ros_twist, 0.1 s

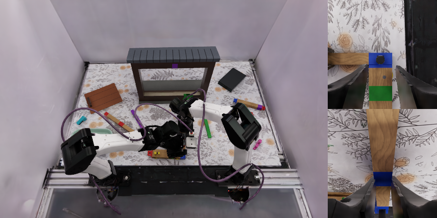R 207 -59 25, 1 5 -100, -5 -100 -5, 20. L 108 -43 84, -3 -74 -67, -100 5 -1, 39. Camera -179 23 949, 51 2 -86, 0 -100 -2

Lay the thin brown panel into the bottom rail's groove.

right_twist: {linear: {x: 0.000, y: 0.000, z: 0.000}, angular: {x: 0.00, y: 0.00, z: 0.00}}
right_gripper: {position: 0.000}
left_twist: {linear: {x: 0.010, y: 0.053, z: 0.004}, angular: {x: -0.03, y: -0.01, z: 0.17}}
left_gripper: {position: 0.039}
